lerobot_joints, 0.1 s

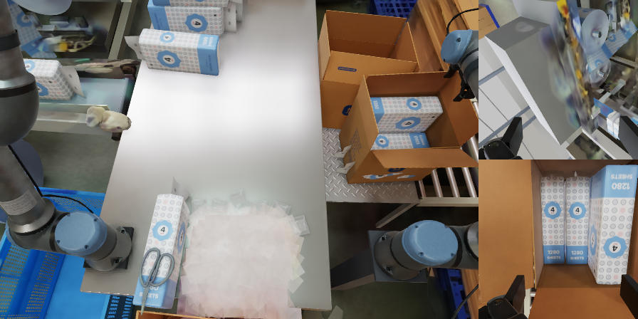R joints -92 -89 -100 -81 90 -96, 475 -624 588, -1 0 -100, 100 5 -1, 88. L joints 83 -72 15 -90 -56 102, 607 688 1198, 76 47 -44, -60 26 -76, 88. Camera -201 27 1415, 44 2 -90, 3 -100 -1
{"right_j1.pos": -91.7, "right_j2.pos": -89.0, "right_j3.pos": -100.0, "right_j4.pos": -81.4, "right_j5.pos": 90.1, "right_j6.pos": -95.6, "right_grip.pos": 100, "left_j1.pos": 83.2, "left_j2.pos": -72.2, "left_j3.pos": 14.5, "left_j4.pos": -90.1, "left_j5.pos": -55.8, "left_j6.pos": 102.1, "left_grip.pos": 100}

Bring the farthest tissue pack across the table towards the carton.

{"right_j1.pos": -91.7, "right_j2.pos": -89.0, "right_j3.pos": -100.0, "right_j4.pos": -81.4, "right_j5.pos": 90.1, "right_j6.pos": -95.6, "right_grip.pos": 100, "left_j1.pos": 89.1, "left_j2.pos": -67.5, "left_j3.pos": 21.4, "left_j4.pos": -90.8, "left_j5.pos": -62.2, "left_j6.pos": 104.6, "left_grip.pos": 100}
